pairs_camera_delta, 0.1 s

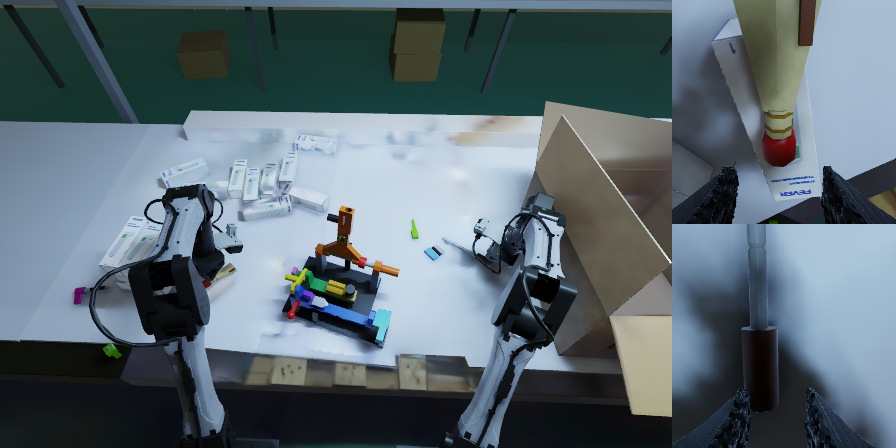R 448 85 983, -9 35 93, 61 -72 33, 30. L -338 126 893, -15 73 66, 67 57 -48, 44. Camera 872, -1 -62 -78

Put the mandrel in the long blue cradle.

R: position x=-7 y=+20 z=+23 rotation rx=-2.9 ry=-0.4 rz=-0.3 grip=-1 | L: position x=+0 y=+0 z=+0 grip=-1
